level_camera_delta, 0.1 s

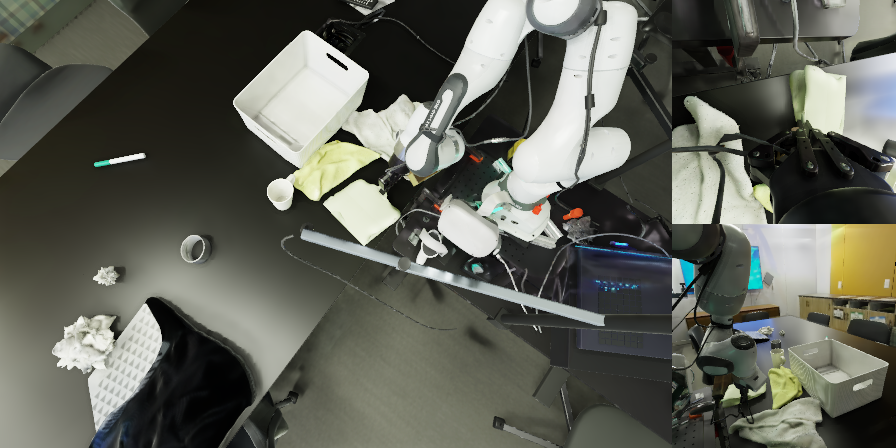R 170 1132 402, -29 88 -38, -71 -46 -53, 9. Camera 1177, 0 97 24, 100 0 0

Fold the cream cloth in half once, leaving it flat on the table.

R495498502501497502491
